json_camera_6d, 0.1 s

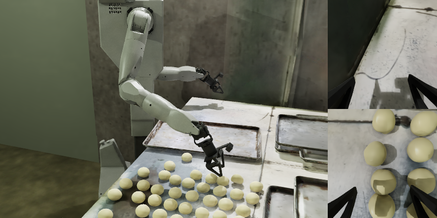R 267 284 1578, 50 85 15, -29 33 -90, 88. L 437 -146 2584, 77 56 30, 0 47 -88, 89. Base. Camera 881, 0 -94 -34
{"right": {"position": [0.267, 0.284, 1.578], "rotation": [0.814, -0.405, -0.416, -0.295, 0.329, -0.897], "gripper": 0.088}, "left": {"position": [0.437, -0.146, 2.584], "rotation": [0.640, -0.676, -0.365, -0.001, 0.475, -0.880], "gripper": 0.089}, "base": [0.000, 0.000, 0.000]}

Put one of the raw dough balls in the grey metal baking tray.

{"right": {"position": [0.272, 0.291, 1.578], "rotation": [0.811, -0.409, -0.419, -0.296, 0.331, -0.896], "gripper": 0.082}, "left": {"position": [0.437, -0.146, 2.584], "rotation": [0.641, -0.676, -0.364, 0.000, 0.475, -0.880], "gripper": 0.089}, "base": [0.000, 0.000, 0.000]}
